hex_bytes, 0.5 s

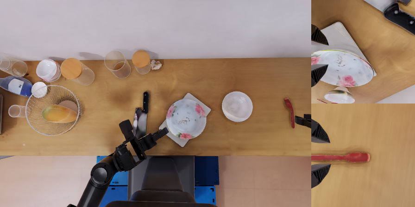R 667 836 18, -5 96 26, 99 0 17, 38. L 13 822 -45, 63 69 37, 61 -73 32, 34. Camera 917, -3 99 11, 100 3 0

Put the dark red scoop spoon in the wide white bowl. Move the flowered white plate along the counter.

7EE81381E7F17E67FD9A97E780281B8107EE7DDA42
